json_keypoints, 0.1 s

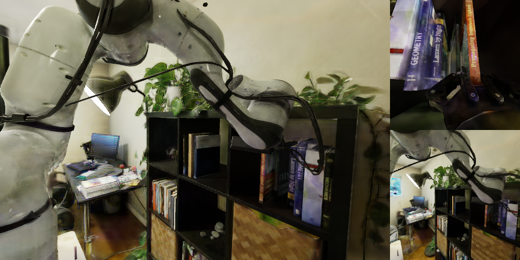R 676 -225 218, 80 -3 -60, 4 100 0, 18. Camera 12 -453 327, 72 69 -7, 69 -72 2
{"arm": {"points": [580.5, -221.2, 290.9, 675.1, -244.1, 218.3, 676.8, -206.6, 218.4]}}

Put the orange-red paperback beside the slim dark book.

{"arm": {"points": [580.8, -230.9, 291.0, 675.9, -244.7, 218.4, 676.8, -224.7, 218.5]}}
